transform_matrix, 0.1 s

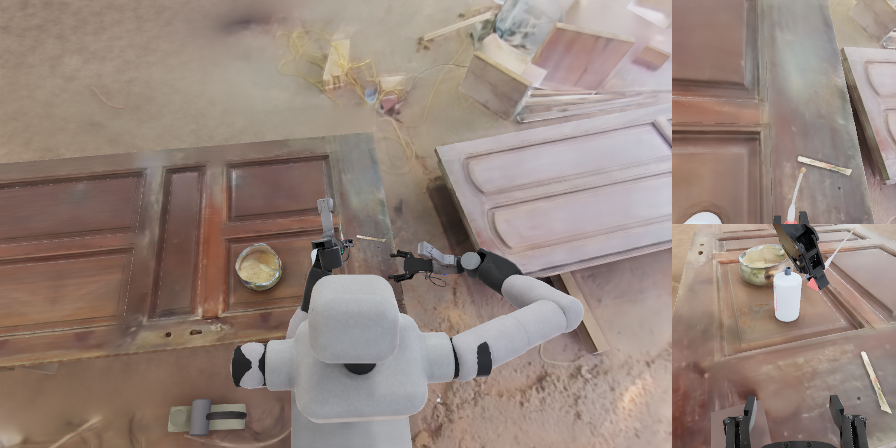R 370 -156 80, 18 89 -41, 98 -20 -1, 70. L 443 8 122, 50 -22 -84, 3 -96 27, 17. Camera -149 48 1359, 47 -1 -88, -4 -100 -1
right matrix: 0.088 0.980 0.181 0.370 0.402 -0.201 0.893 -0.156 0.911 -0.006 -0.411 0.080; gripper: 0.070
left matrix: 0.864 0.034 0.503 0.443 0.164 -0.962 -0.217 0.008 0.477 0.270 -0.836 0.122; gripper: 0.017

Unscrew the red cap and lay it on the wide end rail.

right matrix: 0.083 0.979 0.185 0.372 0.399 -0.203 0.894 -0.155 0.913 -0.001 -0.407 0.082
left matrix: 0.865 0.037 0.501 0.442 0.166 -0.963 -0.214 0.008 0.475 0.268 -0.838 0.121; gripper: 0.000
